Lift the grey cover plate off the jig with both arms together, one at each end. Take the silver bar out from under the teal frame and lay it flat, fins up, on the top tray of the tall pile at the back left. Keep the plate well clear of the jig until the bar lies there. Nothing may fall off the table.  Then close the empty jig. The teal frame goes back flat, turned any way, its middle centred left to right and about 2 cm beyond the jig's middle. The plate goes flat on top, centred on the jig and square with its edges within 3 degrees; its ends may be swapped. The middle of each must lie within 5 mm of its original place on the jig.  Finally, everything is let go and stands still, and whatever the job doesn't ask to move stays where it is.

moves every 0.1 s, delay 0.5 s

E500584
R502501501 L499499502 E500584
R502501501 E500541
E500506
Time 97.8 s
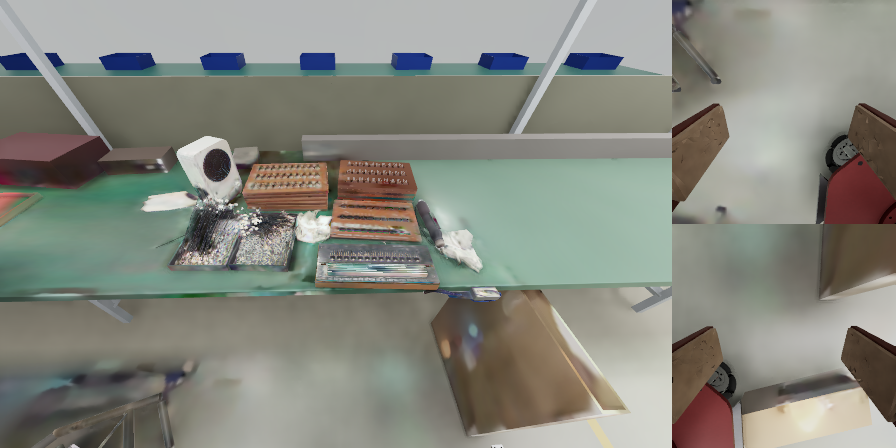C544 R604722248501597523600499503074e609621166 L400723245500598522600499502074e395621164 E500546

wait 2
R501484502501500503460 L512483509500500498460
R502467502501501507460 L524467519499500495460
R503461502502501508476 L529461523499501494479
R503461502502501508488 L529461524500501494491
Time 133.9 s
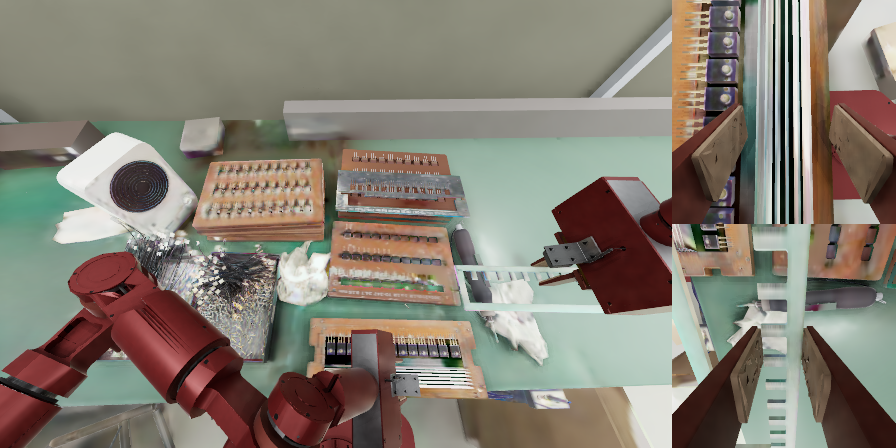C561 R585588278500600500502500600022e651505255 L531626240550587498497500400050e430573271 E500561

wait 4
L500498500
L500495500
L500491500
L501487500
L501483500
L501480500
L489477514
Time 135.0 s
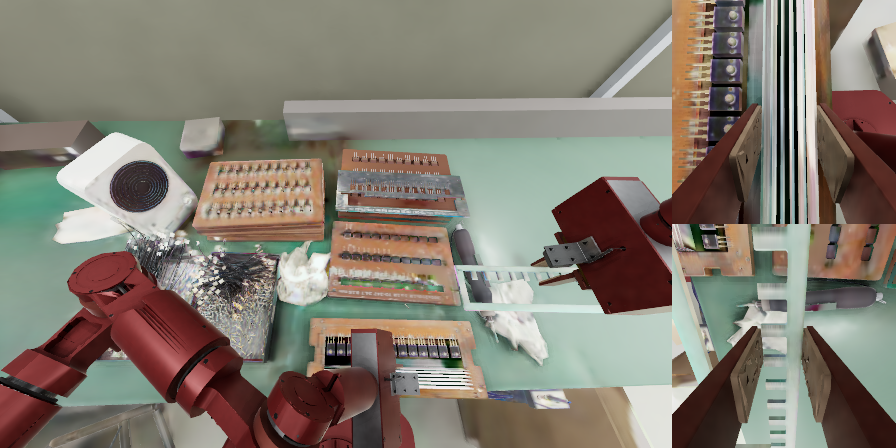C561 R585588278500600500502500600022e651505255 L531625241549587499498500400029e430573271 E500561

L478474528
L474474534500498499490
L475474533
L474474533
L474473534
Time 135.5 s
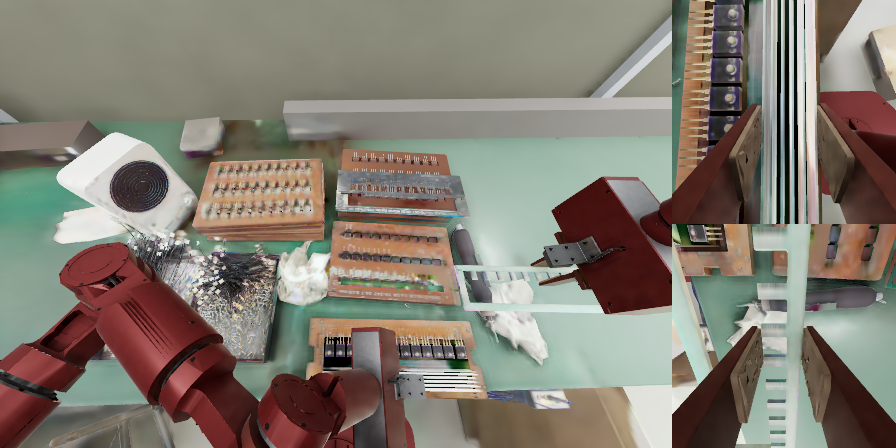C561 R585588278500600500503500600022e651505254 L530617241549587498498499400029e430568273 E500561

L474473533500498500490
L475473533
L486485520
L496496506
hold
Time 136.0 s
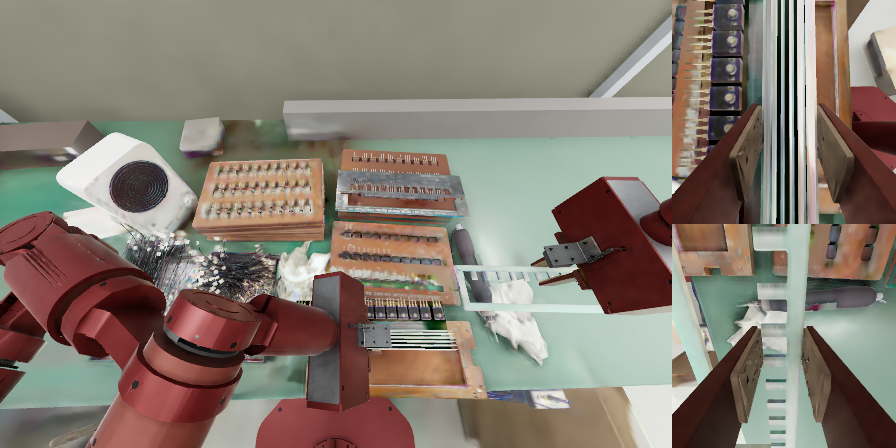C561 R585588278500600500502500600022e651505255 L516604257550587498499499400029e415560279 E500561

hold
hold
L499500504e499500500
L495501515501500501490e494500500
L489504529e489500500
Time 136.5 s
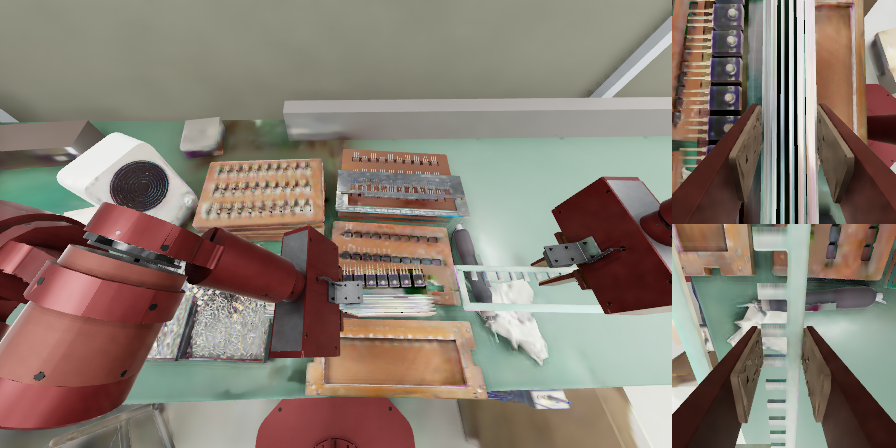C561 R585588278500600500502500600022e651505255 L508596267550587499501499400029e405555281 E500561

L483506541500499502490e483501499
L475508550500498502490e479502498
L468509555500498502490e475502497
L461510558499497502490e473502496
L456509558499497500490e472502495
L452509556e472502494
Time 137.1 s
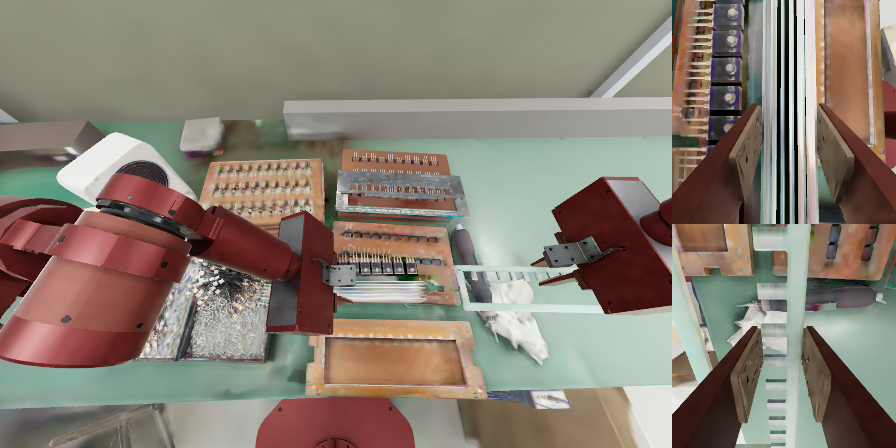C561 R585588278500600500502500600022e651505255 L505597276548588500500500400029e402555281 E500561

L449509552499498499490e473501493
L449508545499497498490e476501493
L453506538500498498490e478501493
L459505530500498498490e483501494
L469504522e487501495
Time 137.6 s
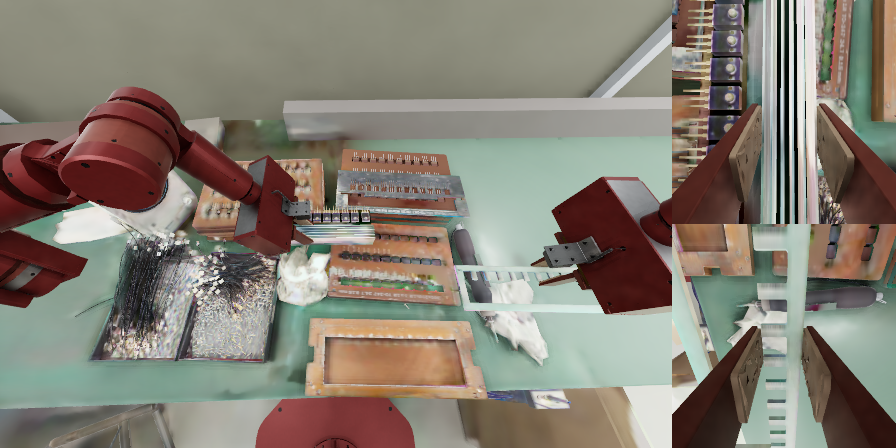C561 R585588278500600500502500600022e651505255 L486602306546589501502500400029e389556279 E500561

L482502512e492500497
L493501504e496500498
hold
hold
hold
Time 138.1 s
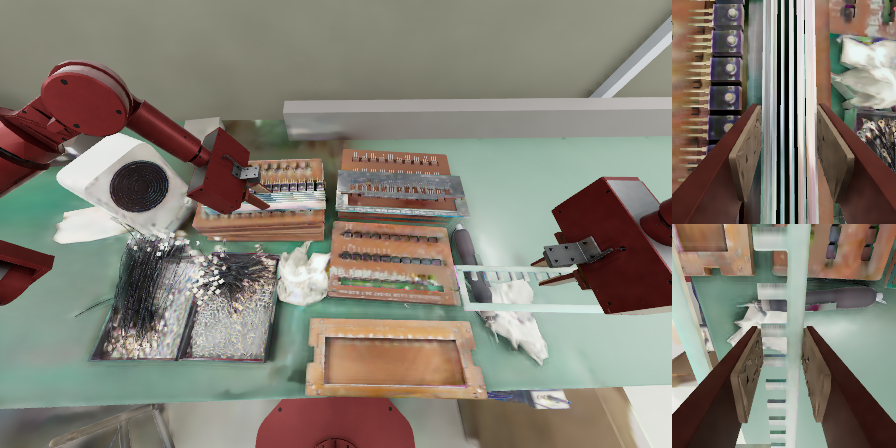C561 R585588278500600500502500600022e651505255 L462606327549587502506500400029e378557276 E500561

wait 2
L500502500
L500503500
L500503500
L500502500
L500502500
L500503500
L499503500
